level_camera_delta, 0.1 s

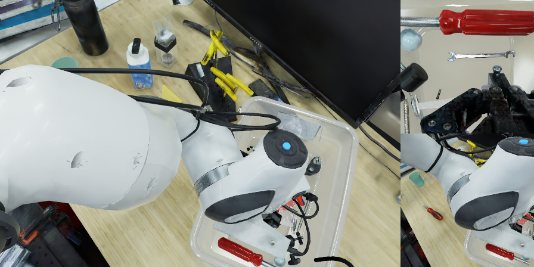R 109 785 175, -4 100 -9, -90 1 44, 6. Camera 813, 0 89 46, 100 0 0

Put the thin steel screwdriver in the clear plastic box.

R504504502500499501494
